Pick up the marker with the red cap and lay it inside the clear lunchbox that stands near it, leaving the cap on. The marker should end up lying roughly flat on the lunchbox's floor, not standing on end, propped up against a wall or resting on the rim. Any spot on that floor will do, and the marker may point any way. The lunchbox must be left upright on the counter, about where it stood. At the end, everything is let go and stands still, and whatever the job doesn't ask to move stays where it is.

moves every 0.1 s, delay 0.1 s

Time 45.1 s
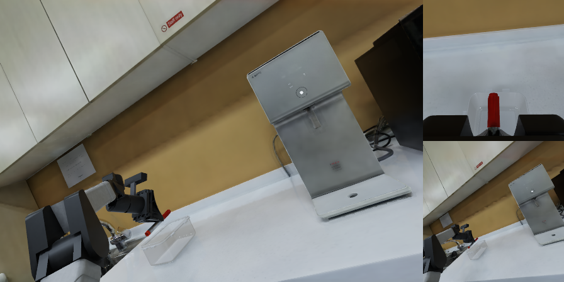C498 R430539444539553575587505451014

R502527512500501501490
R503533508
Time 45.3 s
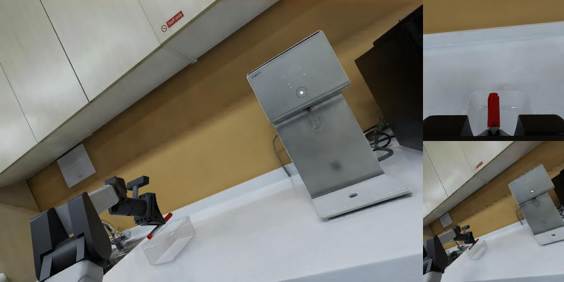C498 R430541446539552575587505451014

R503542504497501501490
R503544500495501501490
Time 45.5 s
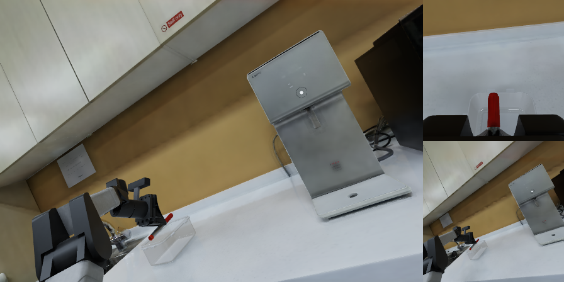C498 R430547447540554575587504451014

R503531500497501501490
R502523503499501502490
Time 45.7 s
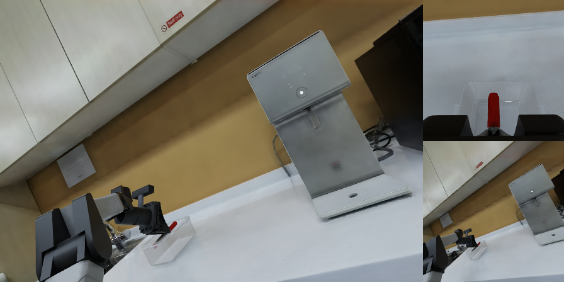C498 R430551446540555573587503451014

R502524501
R503524500497501501490
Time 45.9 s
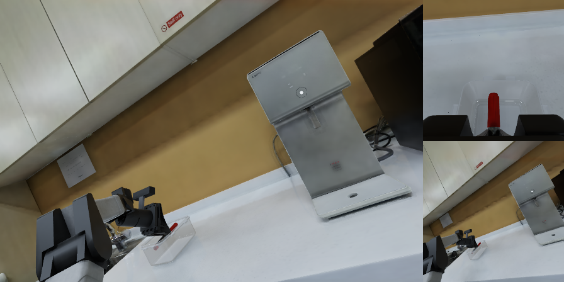C498 R430552447540555574587503451014

R503526499496501501490
R502520499497501501490
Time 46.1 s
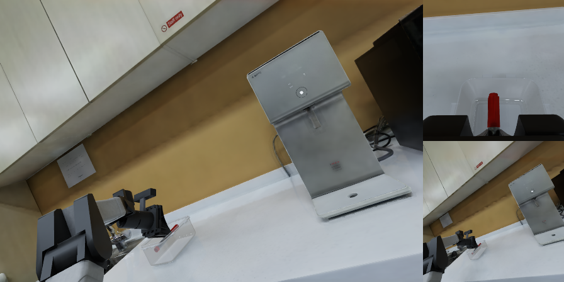C498 R430553446540555573587503451014

R503522498497501501490
R503525498496501501490
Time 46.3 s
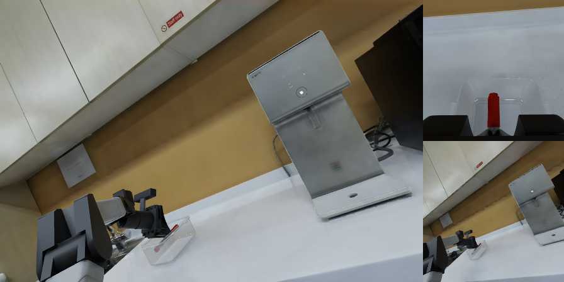C498 R430554447540555573587503451014

R503528497495501501490
R503524497496501501490
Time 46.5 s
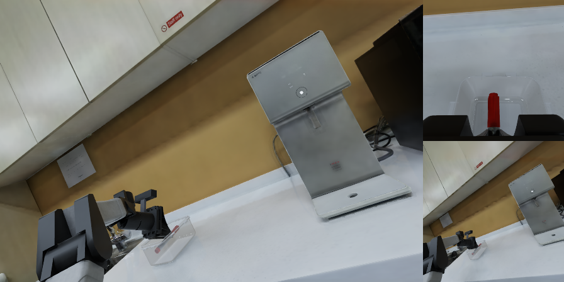C498 R430555446540556573587502451014

R503524497496501501490
R503523497496501501490
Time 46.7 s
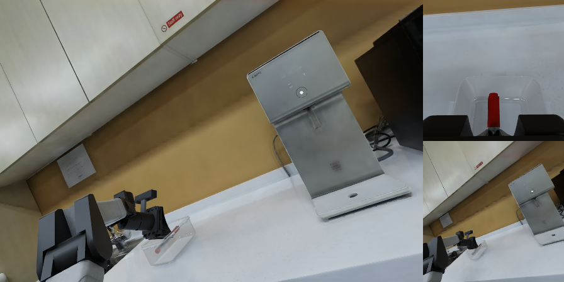C498 R430556446540556573587502450014

R502520498496501501490
R502519498497501501490
